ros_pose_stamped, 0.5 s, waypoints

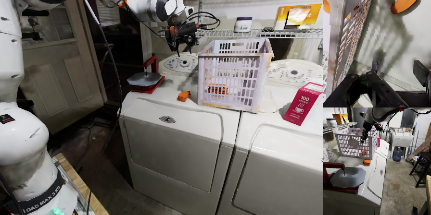R 762 34 252, 43 2 -90, -57 79 -25, 58. Camera 44 -455 449, 62 58 -52, 67 -75 -4
pose: {position: {x: 0.7621, y: 0.0337, z: 0.2524}, orientation: {x: -0.322, y: 0.921, z: -0.063, w: 0.209}}
gripper: {position: 0.0582}

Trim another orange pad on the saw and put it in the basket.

pose: {position: {x: 0.7167, y: 0.0044, z: 0.0751}, orientation: {x: -0.109, y: 0.956, z: 0.031, w: 0.269}}
gripper: {position: 0.0585}
